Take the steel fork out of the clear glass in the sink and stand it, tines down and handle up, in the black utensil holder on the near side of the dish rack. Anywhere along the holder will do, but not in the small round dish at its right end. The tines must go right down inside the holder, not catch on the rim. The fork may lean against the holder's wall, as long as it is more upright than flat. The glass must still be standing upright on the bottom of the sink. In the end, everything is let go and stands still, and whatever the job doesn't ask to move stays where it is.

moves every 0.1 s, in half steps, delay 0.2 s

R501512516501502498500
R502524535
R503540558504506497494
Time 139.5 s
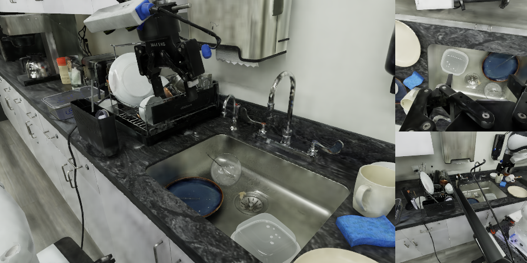C527 R491547368515599500424511564088e406485276

R502552578506510497494
R501550575506510497495
R501552580508512497494
R502552582509514496494
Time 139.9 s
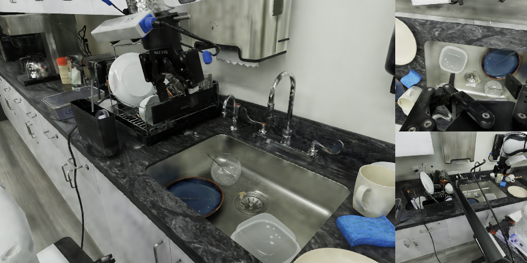C527 R492552375517599501426512566081e408483279

R502554587511514497495
R500542565508512497500
R501542566508512497495
R503544572511514497495
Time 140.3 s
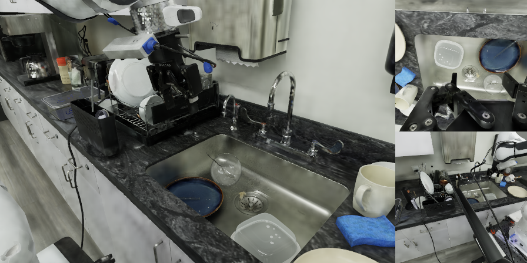C527 R492560386519598503430512570075e412480285

R503548581512516495500
R503540563509514496500
R507544565509514496495
R512544567510516494495
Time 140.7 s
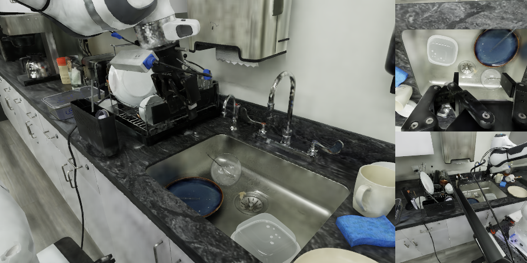C527 R492568397521597506435509575070e417478293

R514548577509518491500
R513538561506514492500
R515540566506514492495
R518540573508516493495
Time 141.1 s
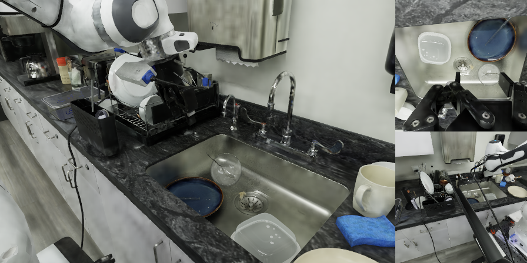C527 R492574405524597509440507580065e420477299

R521546581509518491495
R519536567508514493500
R518542570508512493494
R520544574508514493495
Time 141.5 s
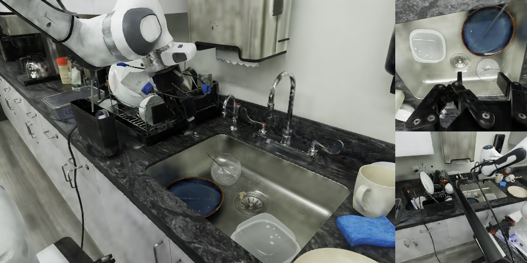C527 R492581414527596511446506584060e426476307

R520552583509516491495
R516540569507512495500
R517546572509512496500
R520548574509512496500
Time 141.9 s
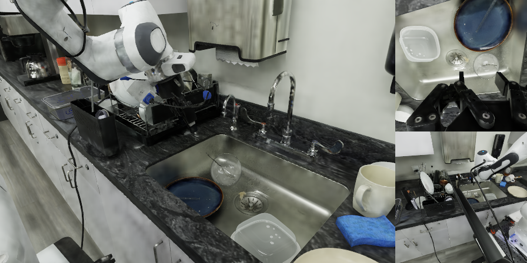C527 R493588423532594512452505588055e432477316

R521556581510514494500
R517546567508510497500
R518552568508510497500
R521556572508510497500
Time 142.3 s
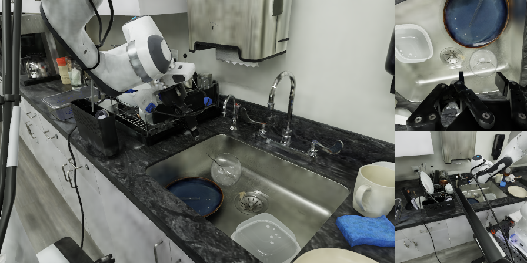C527 R495595431535593513457504590055e441479324

R522560575509510496500
R518550566508506497500
R520550558505504498500
R521544550
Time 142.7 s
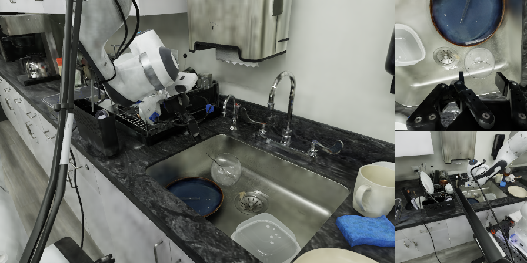C527 R497604439537592513462502592055e449483332

R522540545
R520536540
R516526533
R516522529
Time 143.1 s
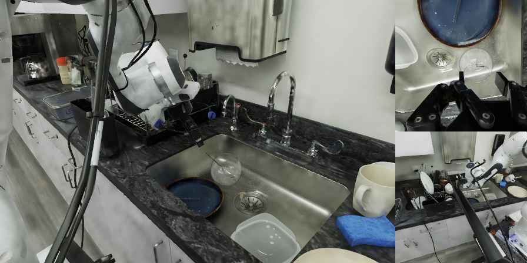C527 R498611444537592513463501593055e455487339

R515516524
R514514521
R515514519
R515514519
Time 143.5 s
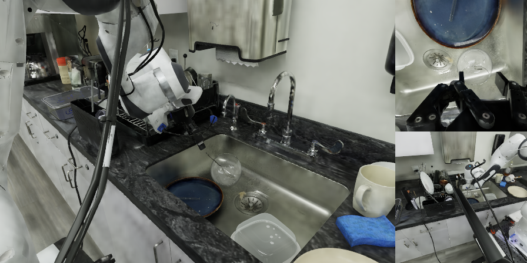C527 R500615446536592513463501593055e458490342

R515516519
R511510517
R510506515
R509500514
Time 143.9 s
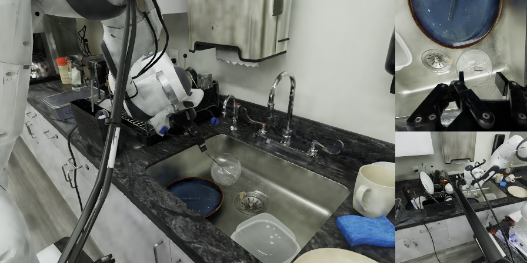C527 R501617447536592513463501593055e459492344

R507496513
R507496513
R508496511
R507498508
